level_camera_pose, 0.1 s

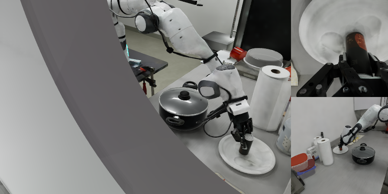R 424 720 724, 33 88 -34, 73 0 69, 41. Camera 781, 0 56 83, 100 0 0
R606680431533588466573500569041

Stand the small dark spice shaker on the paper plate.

R607682430534587465572500569002
